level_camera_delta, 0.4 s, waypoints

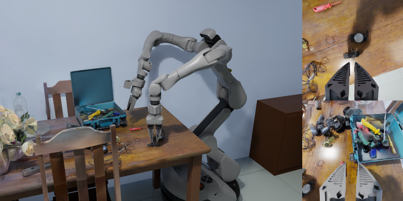R -156 714 1767, -33 94 -11, -34 -1 94, 43. L 22 787 1457, 0 100 1, 100 0 -1, 18. Camera 850, 0 34 94, 100 0 0

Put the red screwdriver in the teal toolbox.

R531529469499501499502 L500500500500500500501
